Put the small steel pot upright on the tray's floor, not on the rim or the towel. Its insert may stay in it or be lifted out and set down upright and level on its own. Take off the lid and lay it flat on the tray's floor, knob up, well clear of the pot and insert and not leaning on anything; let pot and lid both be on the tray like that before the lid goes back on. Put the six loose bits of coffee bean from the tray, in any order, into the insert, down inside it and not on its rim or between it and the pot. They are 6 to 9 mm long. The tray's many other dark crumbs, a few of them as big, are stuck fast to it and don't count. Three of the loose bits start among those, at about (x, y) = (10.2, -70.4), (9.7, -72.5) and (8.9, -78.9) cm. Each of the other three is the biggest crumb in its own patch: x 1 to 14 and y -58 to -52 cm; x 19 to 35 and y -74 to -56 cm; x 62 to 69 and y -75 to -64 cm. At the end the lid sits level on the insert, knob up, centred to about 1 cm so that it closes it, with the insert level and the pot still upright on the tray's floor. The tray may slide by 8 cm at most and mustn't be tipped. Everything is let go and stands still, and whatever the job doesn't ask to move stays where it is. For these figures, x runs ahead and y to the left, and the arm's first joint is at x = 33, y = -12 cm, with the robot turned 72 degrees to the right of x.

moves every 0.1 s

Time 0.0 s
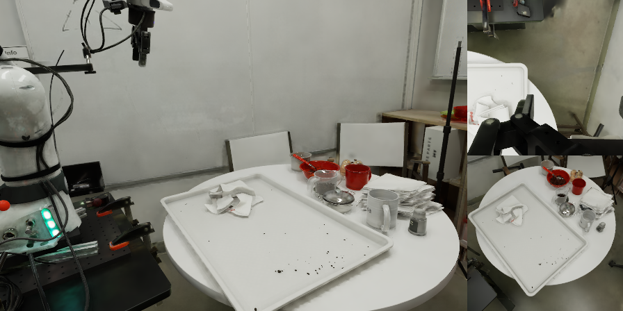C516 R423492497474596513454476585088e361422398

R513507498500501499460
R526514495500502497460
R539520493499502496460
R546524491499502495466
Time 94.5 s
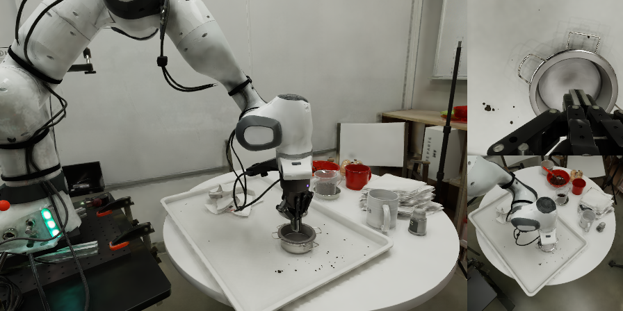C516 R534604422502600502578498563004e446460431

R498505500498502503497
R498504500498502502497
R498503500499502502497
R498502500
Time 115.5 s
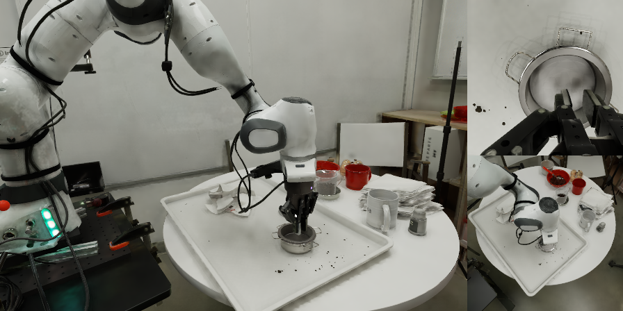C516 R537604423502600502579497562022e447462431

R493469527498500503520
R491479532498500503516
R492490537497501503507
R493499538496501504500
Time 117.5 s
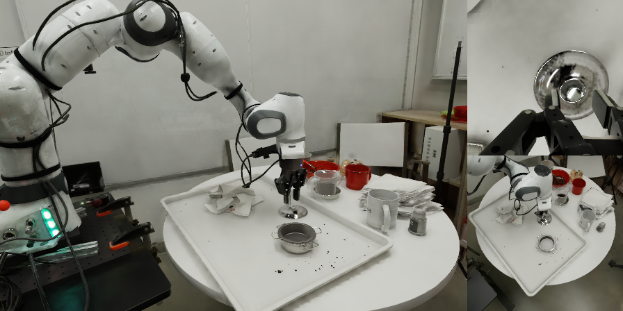C516 R539607469501600502578498563041e445473449

R501516499497502501500
R501516499498502501500
R501516499498502501500
R502513499
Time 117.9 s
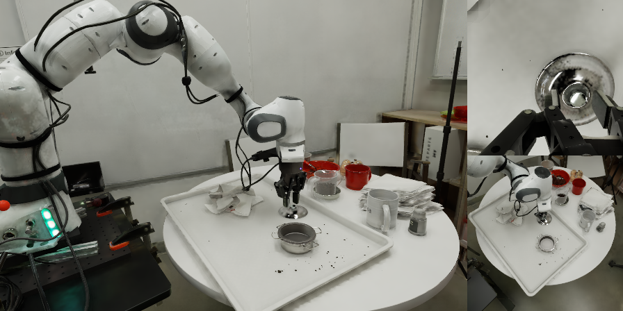C516 R539610468500600502578499563041e445474449

R503510499
R504508500
R503507500
R502506500
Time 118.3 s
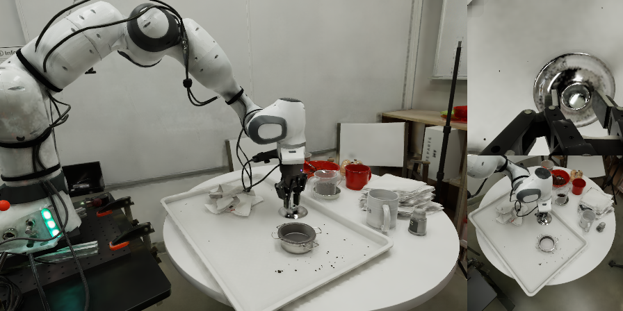C516 R539611469500600501579499562041e446476449

R501505499
R501502499
hold
hold
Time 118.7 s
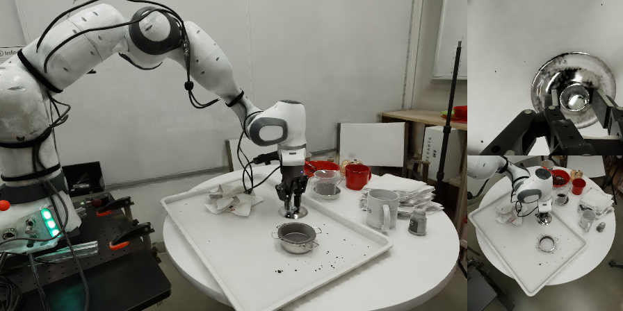C516 R540612468500600500579499561041e446477449

R498498499
R497499499
R497499499
R497499500
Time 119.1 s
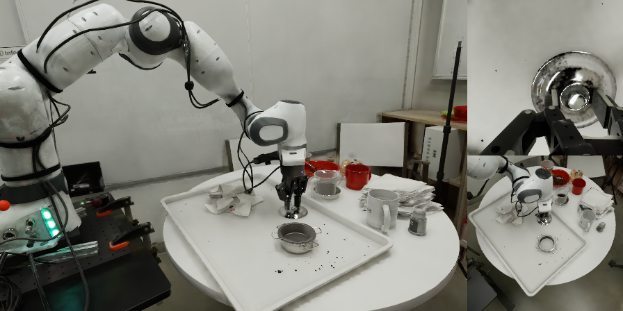C516 R540612468500600500579500561041e446477449

R498498500
R499498500
R499498500
R499498500
R499498500500500500460
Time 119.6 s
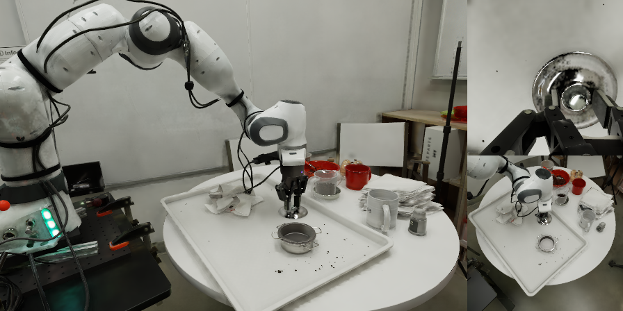C516 R540612468500600500579500561039e446477449

R499498500500500500460
R499498500500500500464
R499498500500500500474
R499488500500500500483
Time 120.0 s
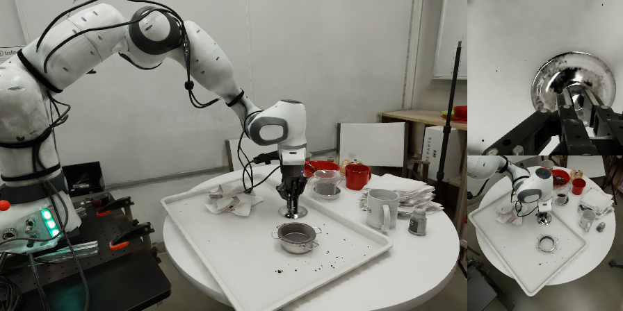C516 R540612468500600500579500561017e446477449

R499478500500500500483
R498458496500500500483
R496443491
R492448475
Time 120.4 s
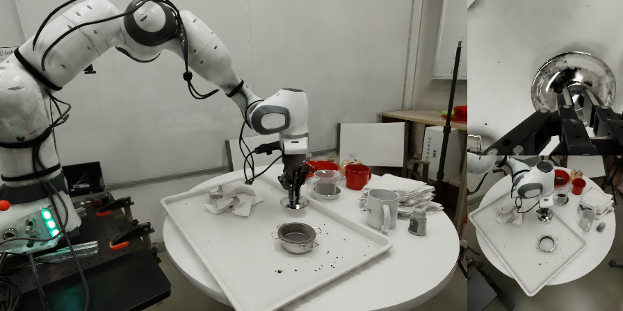C516 R542601468500600501579499562017e445471448

R487460463
R484475457
R483489452
R484496450
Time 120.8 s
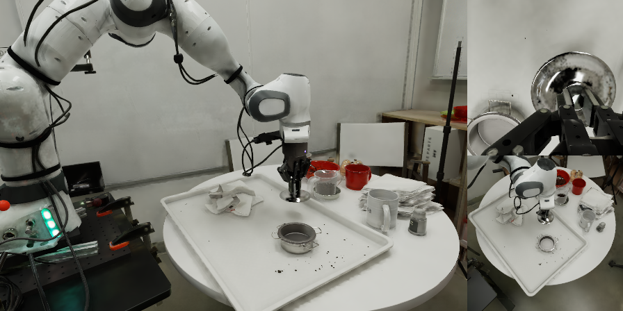C516 R539593457499600500580501560017e442462443

R487499455
R490498455
R491498455500498498490
R493497464500498497490
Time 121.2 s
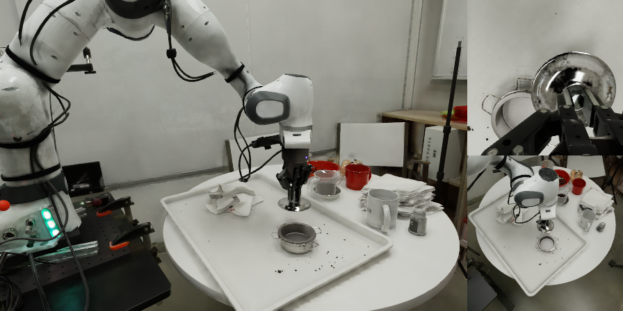C516 R536593444497600500580503560017e442459439

R494497463500498497490
R494497461500498497490
R494498459500498497490
R494500458500498497490
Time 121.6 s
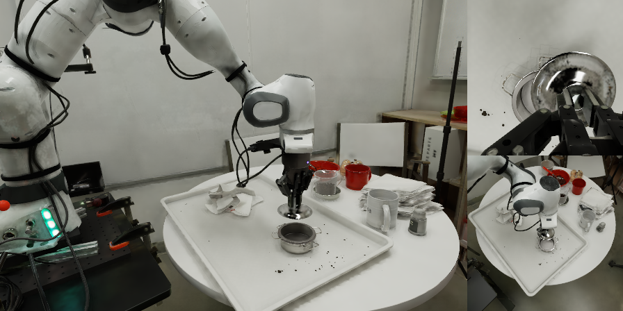C516 R535593433496600500579503561017e442456435

R496500470500499496490
R497506476500499496490
R498510482500499496490
R499510487501498497490
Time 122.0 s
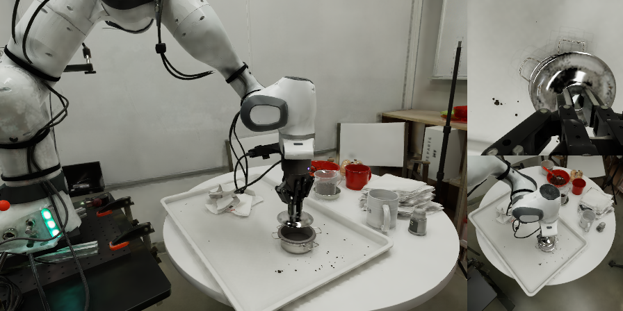C516 R533594425496600499579503561017e443455432

R501513490501499497490
R503515493501499496490
R505517495501499496490
R505515496501499496490
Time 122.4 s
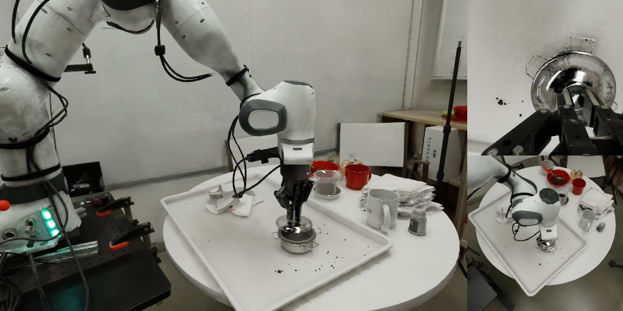C516 R532596423496600499579503561017e443456431

R505515497501499496490
R506515498501499496490
R506515498501499496490
R507515498501499496490
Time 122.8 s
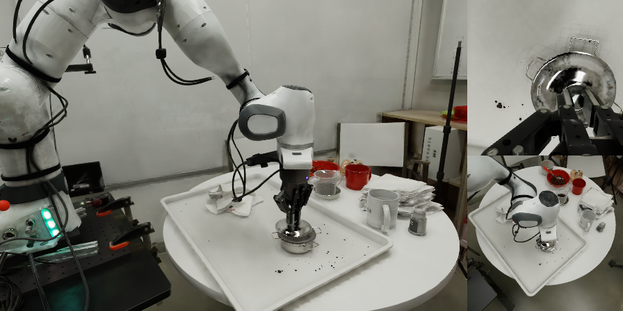C516 R532599423496600499579503561017e444457431

R507514498501500496490
R508512498501500496490
R508509498501500496490
R509507498501499496490
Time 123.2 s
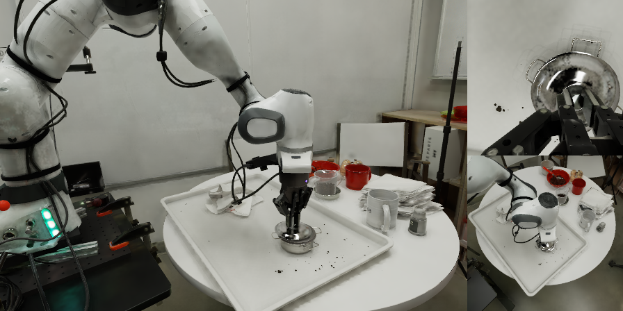C516 R531600423496600500579503561017e445458431

R509506498501499496490
R509506498501499496490
R509506498501499497490
R507506498
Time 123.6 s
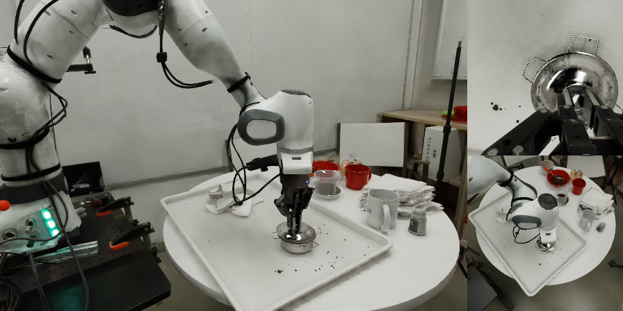C516 R532601423498600500579501561017e445459431

R505505499
R504503500
R503501501
hold
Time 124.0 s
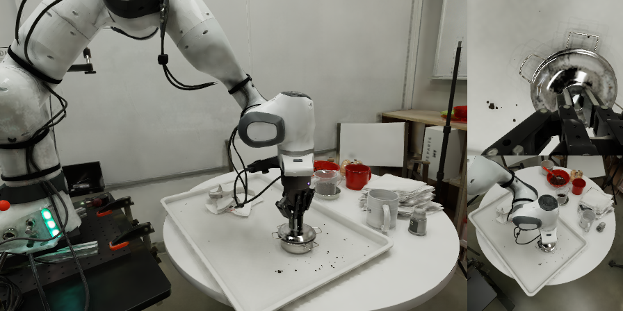C516 R534602422499600500579500562017e446460431

hold
hold
hold
hold
R499500500500501500528
